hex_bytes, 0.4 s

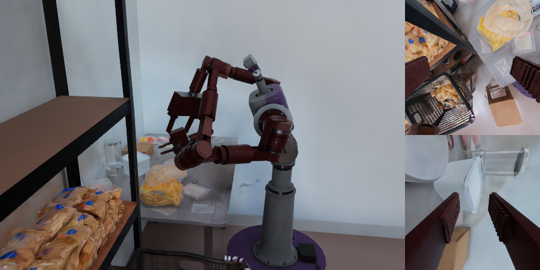R -231 776 1875, -91 26 -32, -25 -97 -7, 31. L -100 478 1375, -39 92 6, 66 23 71, 92. Base. Camera 900, 0 34 94, 100 0 0

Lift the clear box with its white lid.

83A78C96680880F7CAAB6800800800800800800000800801803
